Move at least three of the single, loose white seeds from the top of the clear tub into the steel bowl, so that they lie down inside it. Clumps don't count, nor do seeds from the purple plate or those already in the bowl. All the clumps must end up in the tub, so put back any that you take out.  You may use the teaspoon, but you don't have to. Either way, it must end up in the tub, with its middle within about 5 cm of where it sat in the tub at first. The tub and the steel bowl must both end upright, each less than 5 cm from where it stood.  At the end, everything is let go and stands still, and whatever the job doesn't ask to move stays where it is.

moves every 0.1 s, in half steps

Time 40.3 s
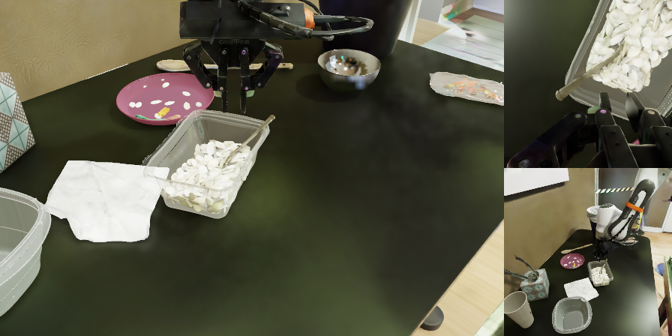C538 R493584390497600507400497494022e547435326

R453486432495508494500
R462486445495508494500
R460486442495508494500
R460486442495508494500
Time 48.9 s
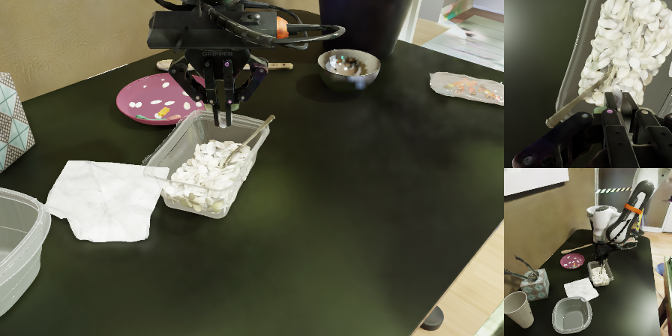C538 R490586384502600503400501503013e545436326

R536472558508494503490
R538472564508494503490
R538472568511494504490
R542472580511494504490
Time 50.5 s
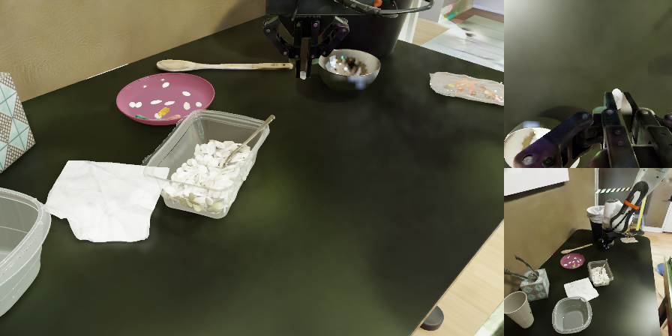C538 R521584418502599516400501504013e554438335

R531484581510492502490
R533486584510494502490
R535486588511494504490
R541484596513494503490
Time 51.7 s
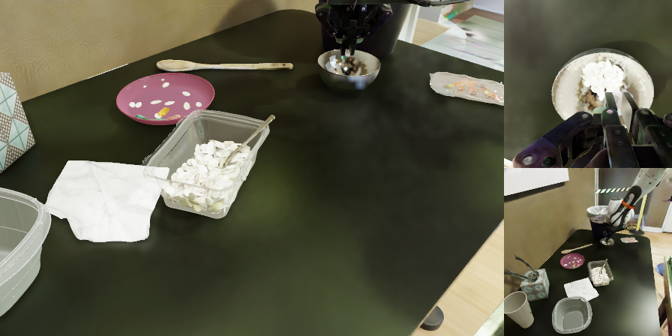C538 R544586446503597524400502503013e561447347

R505536555500496504490
R496538546501496506490
R486534538503496505490
R480532532504496507490
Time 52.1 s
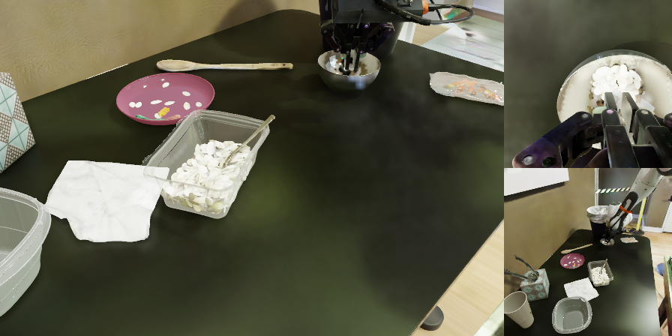C538 R548596449503597522400503503013e562455354

R479526530504496507490
R481520529505496506490
R481512529505496506490
R483506529504498504490
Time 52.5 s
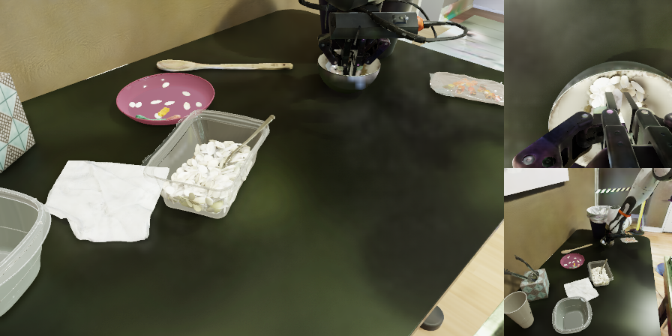C538 R547602449503598522400502502013e561459356

R483500529504498504490
R484496530504498504490
R485496528504498504490
R485496528504498504490
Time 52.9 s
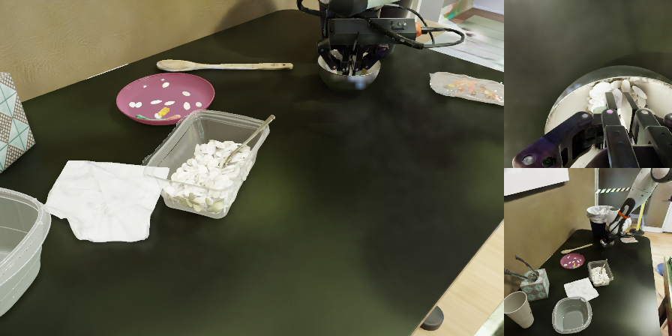C538 R547605450503598522400502502013e561460357

R485494528504498504490
R485492528504498504490
R485490528504498504490
R486488527504498504490
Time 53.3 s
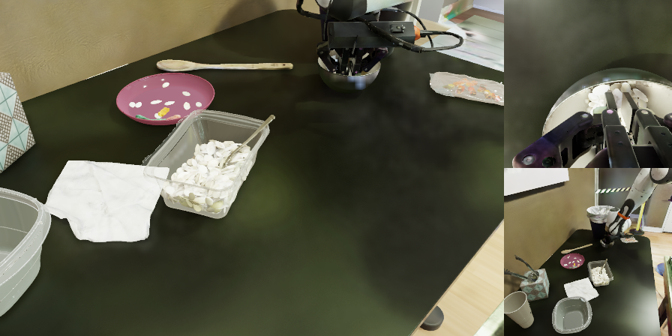C538 R547606450503598522400502502013e561461358

R486486525504498504490
R486486525504498504490
R487486524504498504490
R487486524504498504490
R487488520504498504490
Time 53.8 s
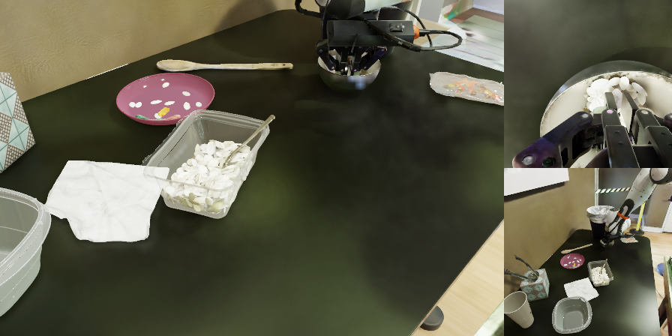C538 R546605451502597523400502502013e561462358

R489490514
R492494506
R496498502
hold
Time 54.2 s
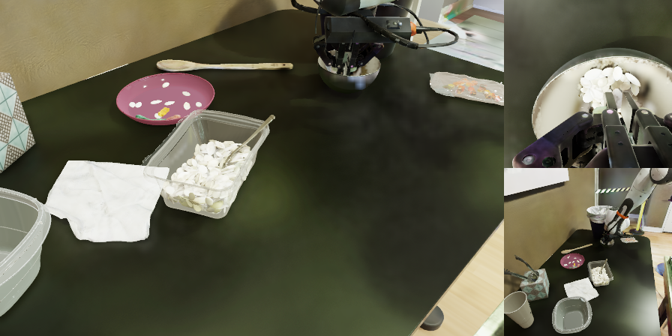C538 R545604453500597524400500501013e561462358

hold
hold
hold
hold
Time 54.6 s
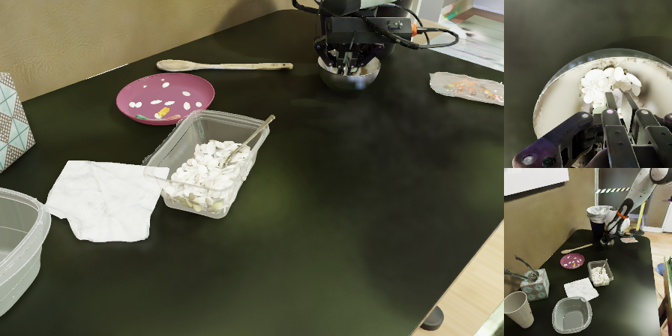C538 R545604453500597524400500501013e561462358

R499500498500500500514
R499500498500500500511
R499500498500500500511
hold
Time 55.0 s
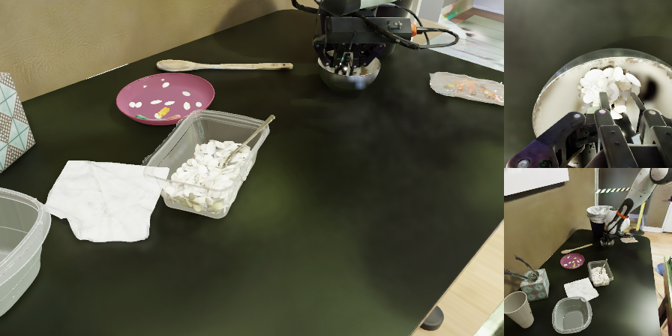C538 R545604453500597524400500501024e561462358

hold
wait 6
R501484497
R501468497
R501440497
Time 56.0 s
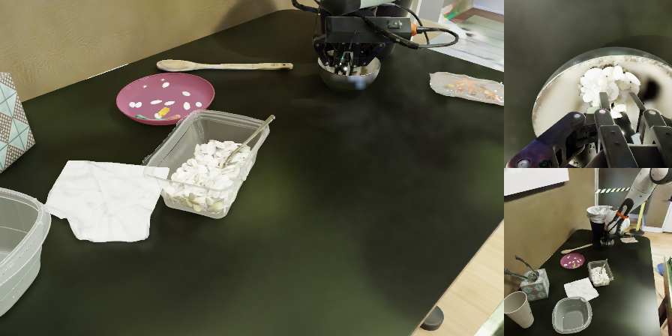C538 R545603454500597525400500501024e561461358

R501414497
R503388492
R506374481495500498500
R507378474492500497528
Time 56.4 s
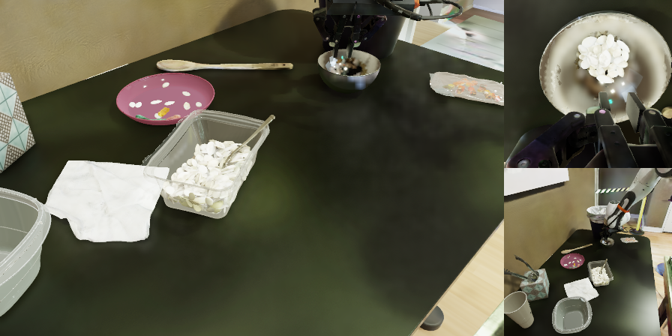C538 R544590457499596527400499501025e563455354

R508388471492500497528
R507414470492500497526
R507436470493500499516
R505462471493500499507
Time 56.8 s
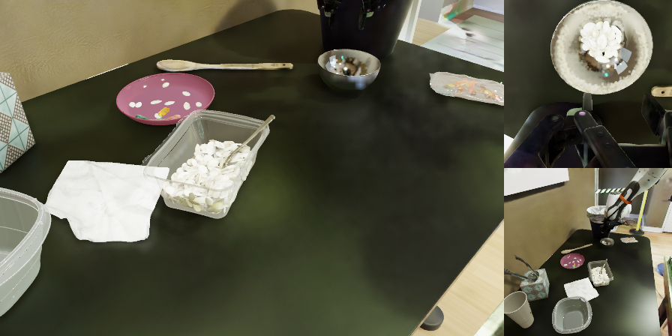C538 R544579456500596527400500501053e564448348

R507478474493500499500
R506488477493500499500
R507490479493500499500
R505488479493500499500
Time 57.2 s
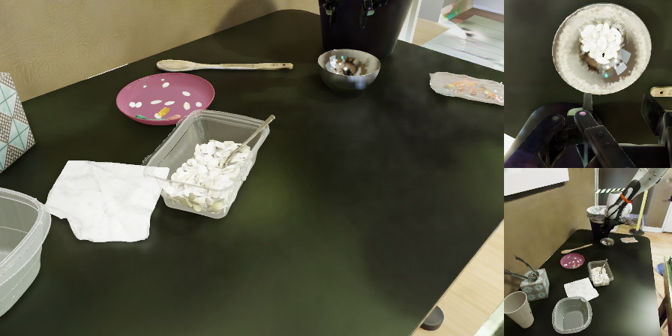C538 R544578455500596527400499501052e564447347

R505488482493500499500
R504488485
R504488489
R503494492
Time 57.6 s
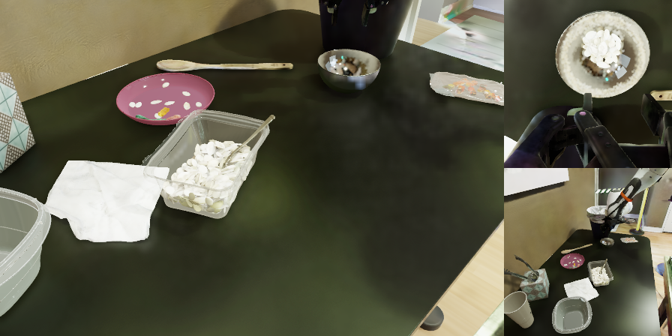C538 R545576453500597524400500501052e564445346

R500498496
hold
R499504503
R499504503
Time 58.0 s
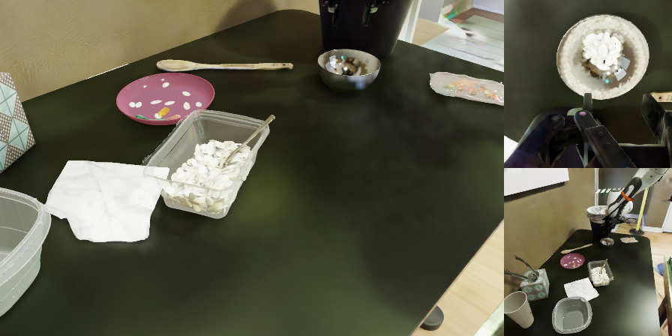C538 R545576452500597523400500501052e565445345

R500502504
R500502504
R500502504
R500502504
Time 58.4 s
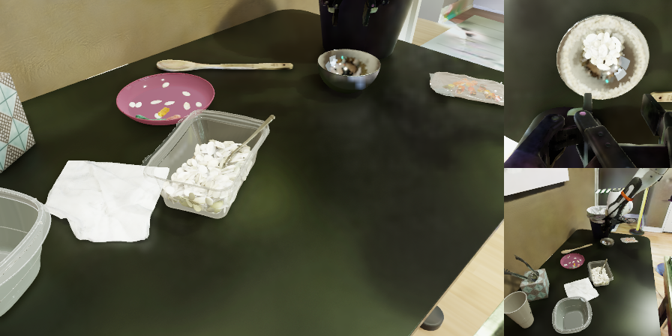C538 R545576452500597523400500501052e565445345

R500502504
R500502504
R500502504
R500502504
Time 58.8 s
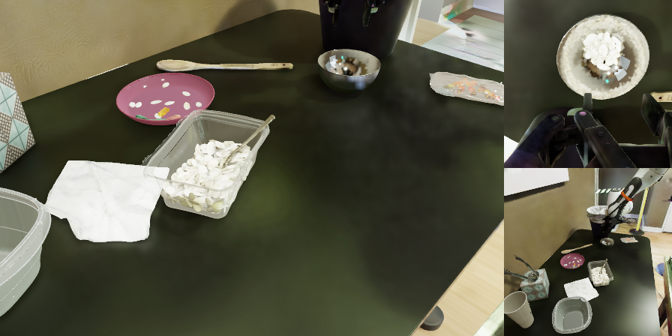C538 R545576452500597523400500501052e565445345

R500502504
R500502504
R500502504
R499502503
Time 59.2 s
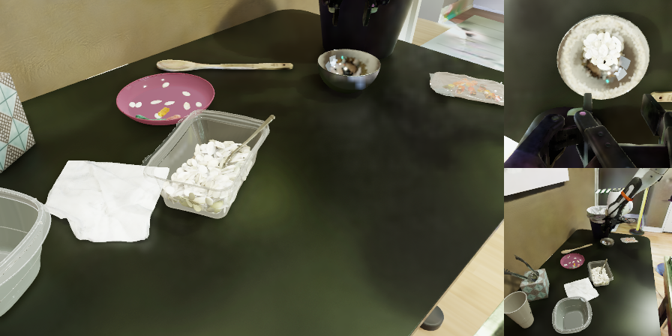C538 R545576452500597523400500501052e565445345

R499502503
R499502503
R497502504
R499502503
done
